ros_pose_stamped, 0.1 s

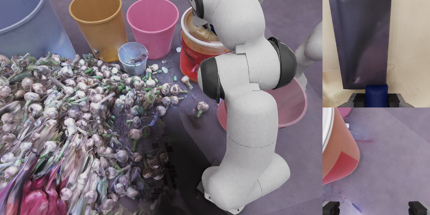R 337 -376 357, 11 -2 -99, 4 -100 3, 78. L 432 -118 346, -32 8 -94, -42 -90 7, 23. Camera 189 563 900, 28 -33 -90, -77 -63 -1
right_pose: {position: {x: 0.3373, y: -0.3756, z: 0.3575}, orientation: {x: 0.998, y: 0.021, z: 0.056, w: 0.013}}
right_gripper: {position: 0.0780}
left_pose: {position: {x: 0.4323, y: -0.1178, z: 0.3465}, orientation: {x: -0.961, y: 0.218, z: 0.169, w: 0.004}}
left_gripper: {position: 0.0234}

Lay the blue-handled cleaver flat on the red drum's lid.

left_pose: {position: {x: 0.4300, y: -0.1118, z: 0.3538}, orientation: {x: -0.965, y: 0.213, z: 0.145, w: 0.036}}
left_gripper: {position: 0.0000}
